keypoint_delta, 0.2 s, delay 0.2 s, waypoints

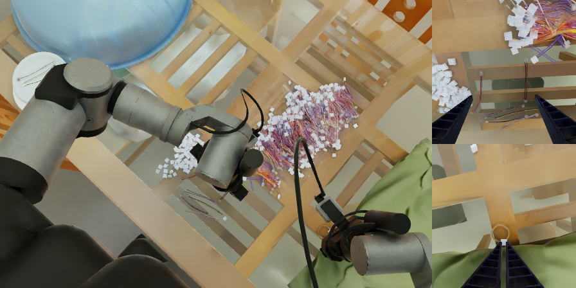R 283 957 3, -12 98 17, 81 -1 59, 8. L 4 958 138, 0 100 0, 71 0 -70, 99. Camera 996, 0 97 23, 100 0 0

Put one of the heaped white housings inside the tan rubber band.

R496510503507500503493500493 L499514498511500503493500497
